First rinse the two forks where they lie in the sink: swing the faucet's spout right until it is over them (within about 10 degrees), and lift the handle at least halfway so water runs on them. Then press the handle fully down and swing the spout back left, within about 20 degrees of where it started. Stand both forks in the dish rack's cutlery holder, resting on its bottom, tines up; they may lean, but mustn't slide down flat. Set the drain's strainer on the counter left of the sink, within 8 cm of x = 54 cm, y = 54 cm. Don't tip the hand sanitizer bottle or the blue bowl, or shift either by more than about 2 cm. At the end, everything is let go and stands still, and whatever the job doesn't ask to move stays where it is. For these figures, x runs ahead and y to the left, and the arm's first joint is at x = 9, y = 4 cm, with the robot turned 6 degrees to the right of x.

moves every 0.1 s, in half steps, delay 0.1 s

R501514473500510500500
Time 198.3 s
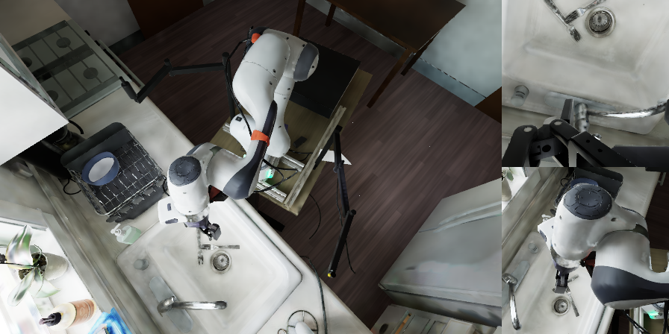C567 R461702275492597476589496454088e525631395

R503528447502520499500
R503540422502530499500
R501534432504524499500
R494534424504526499500
R487530418504530499500
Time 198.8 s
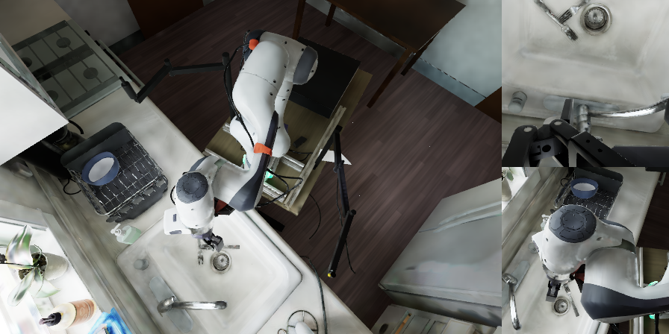C567 R464707268490597478583496445088e523629389

R486534408504534501500
R486524426504526501500
R486528422504526501500
R484530418504530501500
R486534408504534501500
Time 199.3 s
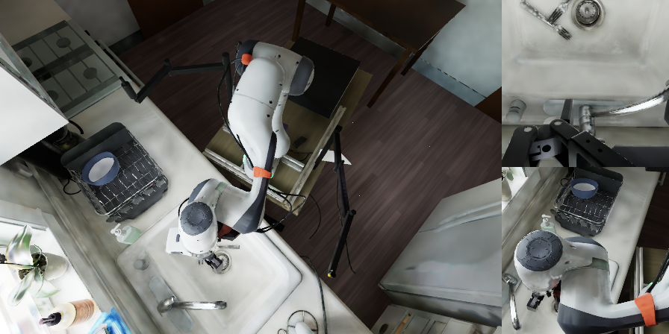C567 R464714256488598481573496431088e518626376

R487526427504526501500
R487530420504526501500
R486530416504530501500
R487534404504534501500
R488526423502526500500
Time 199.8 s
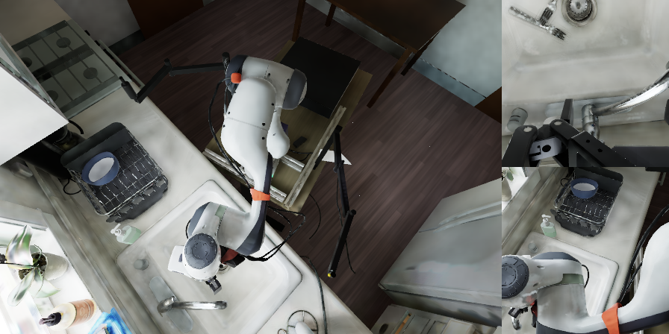C567 R465720244485598486559498420088e512626362

R489532419502526499500
R488534417504530499500
R490538407504534499500
R491528428504526499500
R494542435507524498493
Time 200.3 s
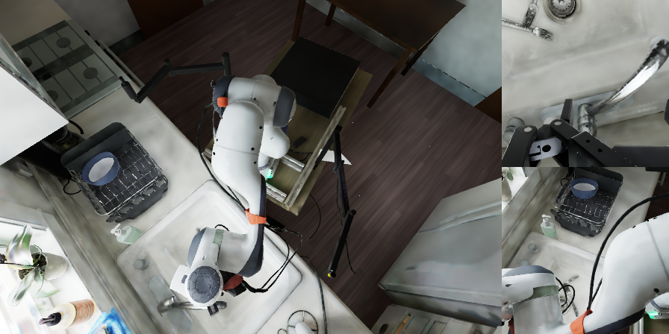C567 R465727230484598489545497411088e504629349

R495552439506526500493
R497562437506528500494
R499578448506526500487
R498588460504522499487
R493592471504520501487
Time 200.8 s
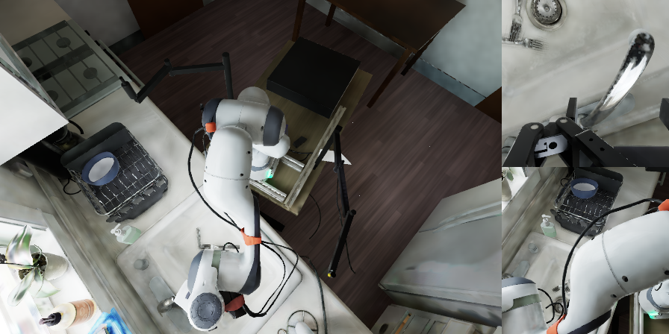C567 R465739221484599494531499405077e498634337

R489564477501514502494
R483554502500500502488
R479548526499490504488
R481532528499490504488
R477518552499476504487
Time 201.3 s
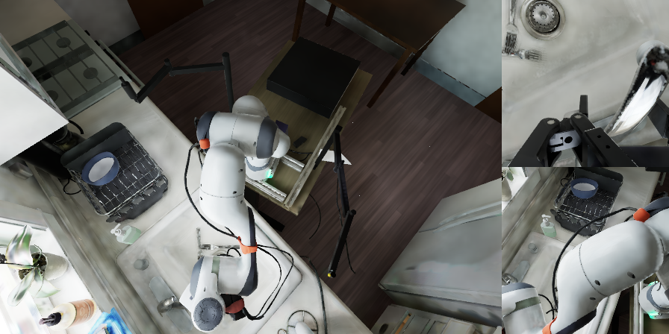C567 R465752221484599496527500404058e494638331

R472502571499464504494
R471492573499466504495
R465486588500464502500
R466484595498460501500
R471484581498466500500
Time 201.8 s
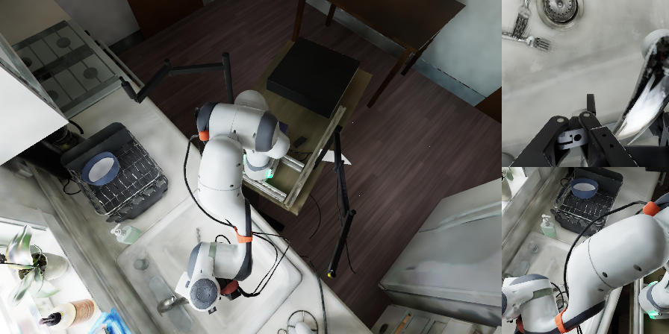C567 R460756230484599493544501410049e494635336

R465484584498464500500
R457486582498460500500
R462486569498464501500
R452488568498462501500
R444488568498458501500
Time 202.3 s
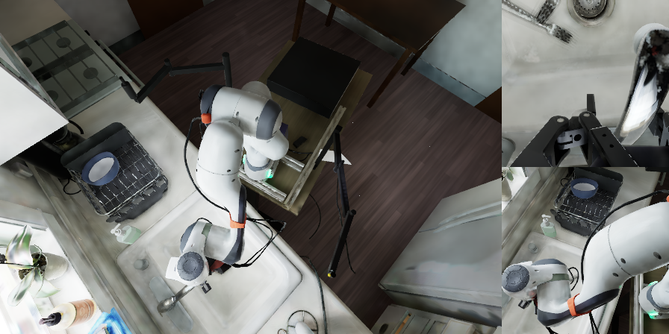C567 R452755243487599490563500423049e496632344

R450488558498464501500
R440482557498464501500
R434476556497462503500
R446476544496468501500
R466434529490486506500
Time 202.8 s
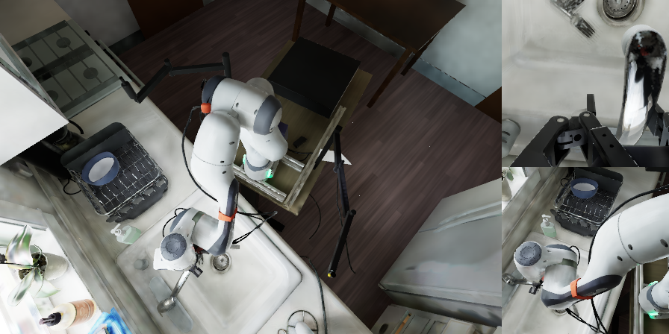C567 R441754252490599487579500439049e497630349

R488394514487500511500
R502378482481514518500
R511378464478524521500
R517410442477534525506
R512442427477536527506
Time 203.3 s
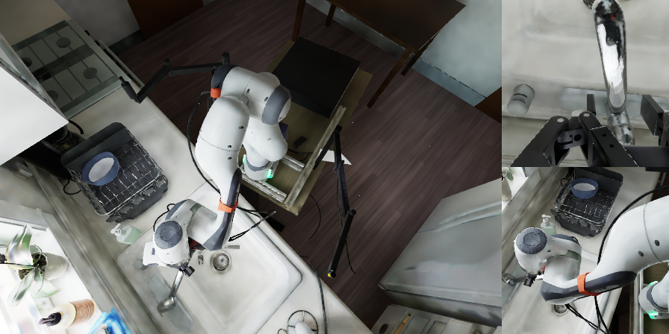C567 R437738249481596478577501436050e503628355

R508474442483528518500
R501486440483526516500
R491488438484526515500
R488486433484526515500
R489490444487520509500
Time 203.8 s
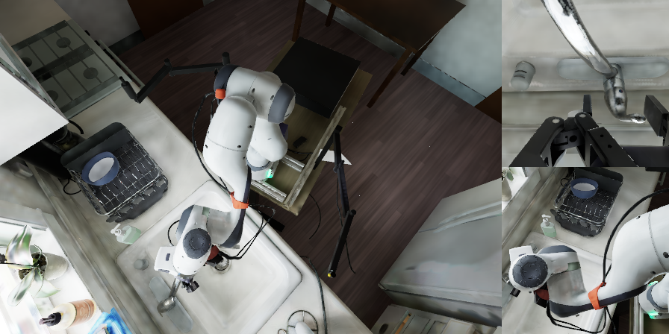C567 R440732239464589473564503423055e505628355

R488490448489516510500
R487490453490516508500
R488490456492514508500
R492492459492512506500
R493492463494512507500
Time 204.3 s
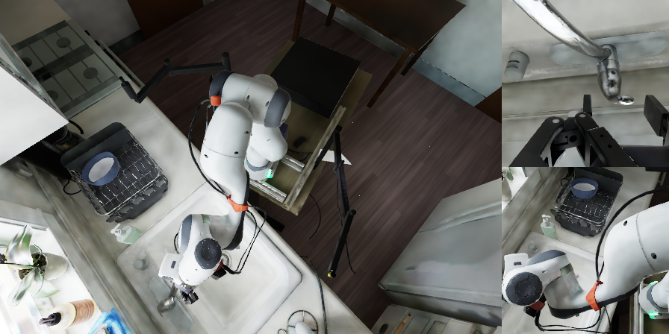C567 R439730232456585471556501417055e502629351

R494494467496512507500
R493494469496512507500
R493492471498512508500
R492492475499510506500
R492494482499506504500
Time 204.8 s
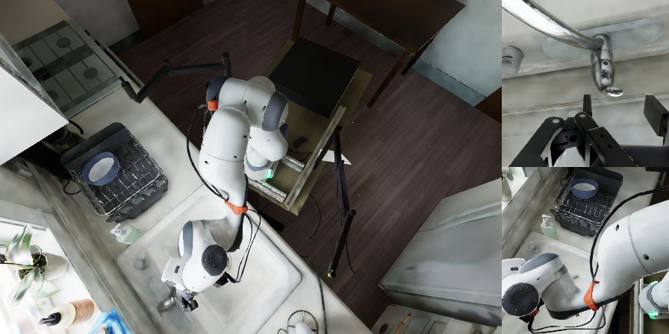C567 R439729227452583470552499414055e500629349

R491496487
R492496492
R492496492
R491496494
R493498494
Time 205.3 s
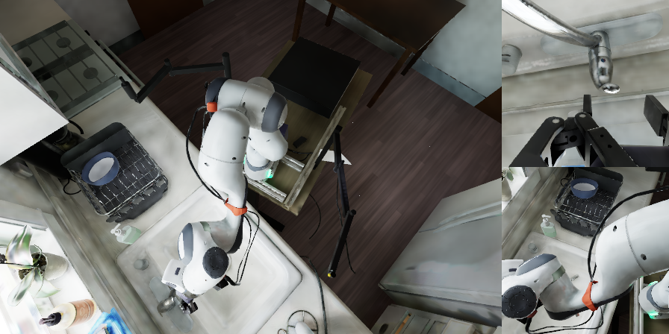C567 R439729226451582470551499414055e500630348

R497500495
hold
hold
hold
R487518495
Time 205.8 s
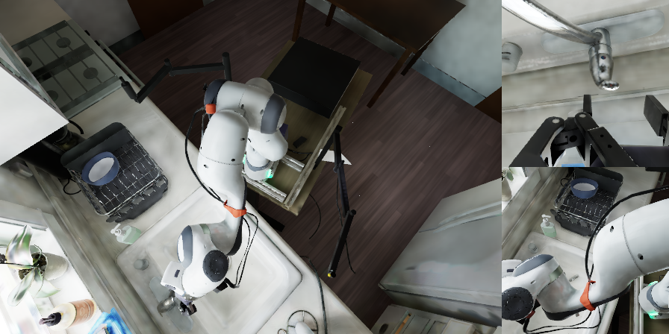C567 R438729225450582471550500413055e499630347

R476538488
R465556483500500500492
R458566479500500498492
R466550481499500498494
R472540479
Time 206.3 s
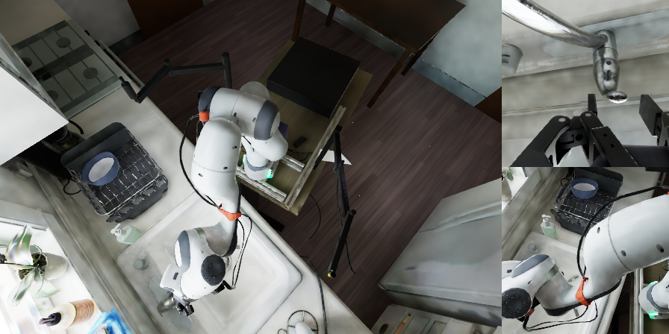C567 R435736224449582473549502413047e495632343

R477530478
R486518482
R491510487
R496504491496496499460
R500500492496496499460
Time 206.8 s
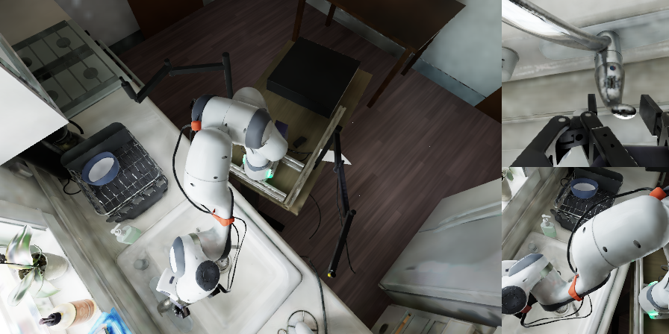C567 R431741222449582474548502412046e490635339

R500498494496496499460
R501500494496496499465
R501500496496498499475
R500500498497498497478
R500500498497498497478
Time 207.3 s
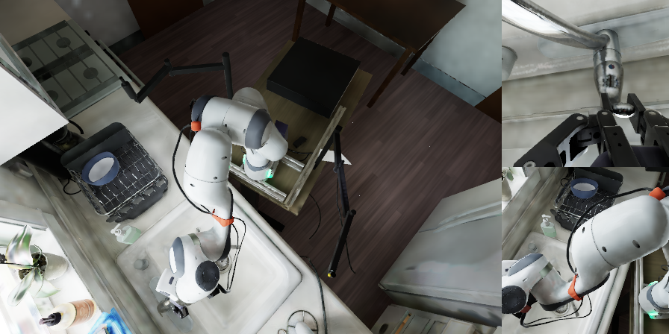C567 R431741222449582473548502413023e490635339

R500500498497498497478
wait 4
R494496492503498488490
R486492488508498477490
R481490485511498472490
R479490484513498472490
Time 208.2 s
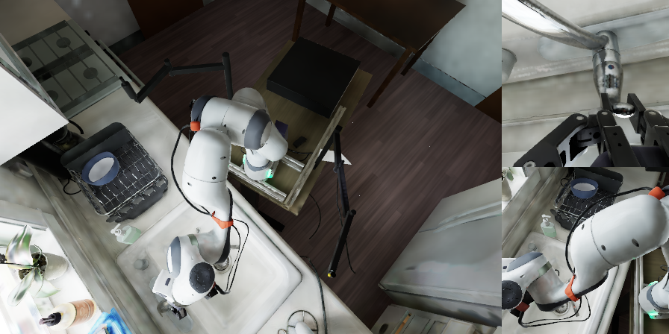C567 R430741221453585475548501413023e489636338

R481492485513498474490
R483494485512496476490
R483494485512496476490
R481494485512496476490
R484496488511496480490
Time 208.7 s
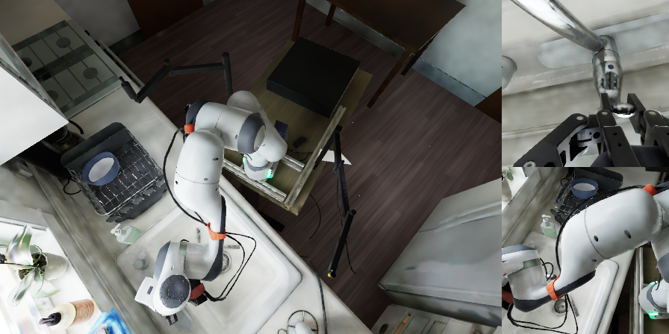C567 R427739219465592481548500412023e485638336

R488498489508496485490
R494498492505496489490
R498500493504494493490
R500500494502494492490
R501500494501494494490
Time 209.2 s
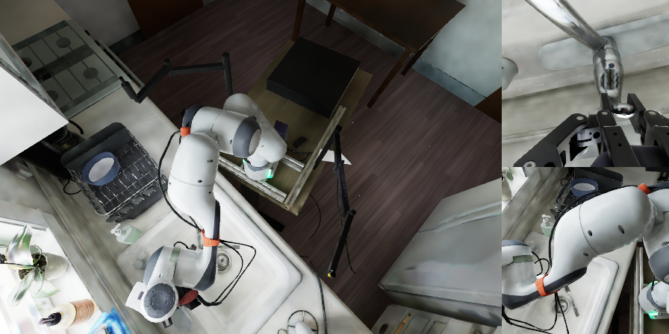C567 R425739219470594485548501412023e483640335

R501502496501496494490
R503502497
R505502497
R505502497
R505502497
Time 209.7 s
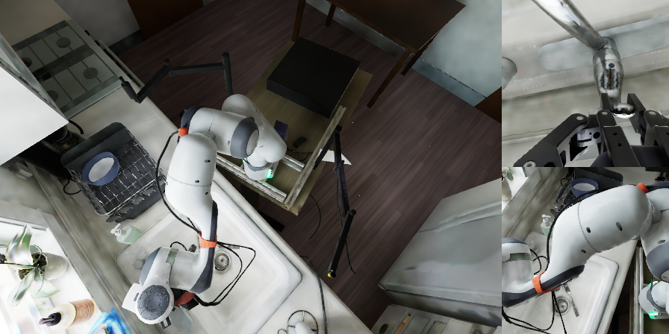C567 R425738218473595485549500413023e482640334

R507502498
R507502498
R507502498
R507502498
R507502498
R507502498
R507502498
R507502498
R507502498
R507502498
R516506504493500513490
R527510509485500525490
R535514515478500538490
R547520520472500545490
R561528528474500537490
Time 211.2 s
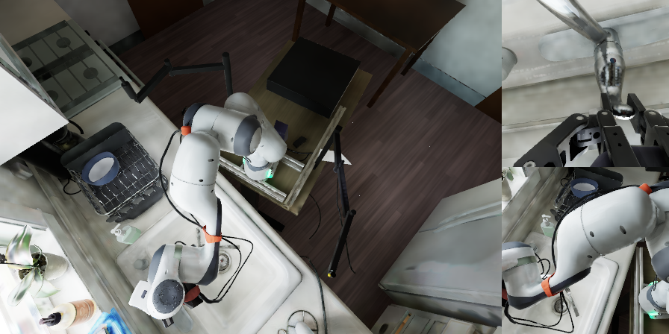C567 R424738218461590480549502413023e484639336

R572538534479500526490
R575544537484498515490
R575546537488498507490
R571546536489500501490
R556536531492500500490
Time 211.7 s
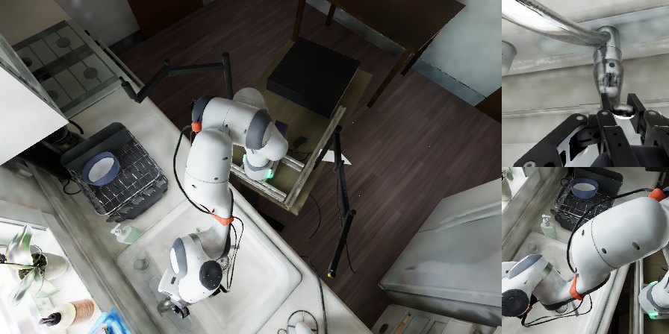C567 R431741221446580472549503413023e490635338

R560540534495500497490
R565544537
R568546540497500495490
R574550541
R578552544497498495490
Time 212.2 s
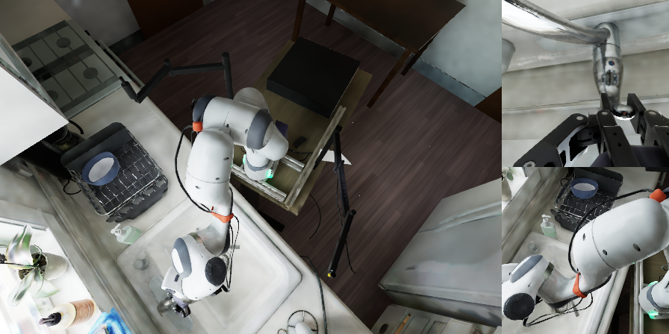C567 R431741221444577470549502413023e491635339

R583556548497498495490
R585558548498498493490
R585558548500498492490
R585558548500498490490
R585558548501498488490
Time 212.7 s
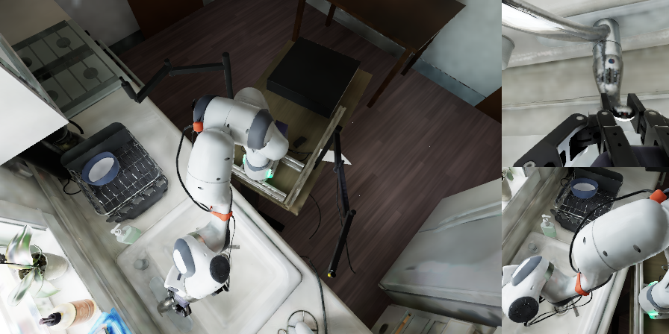C567 R431741221441575469549502413023e491635339

R585558548503498488490
R585558548503498488490
R585558548503498488490
R585558548503498488490
R585558548503498488490
R572550541503498488490
R560540534503498488490
R547532526503498488520
R534524519503498488520
R534494519504498484535
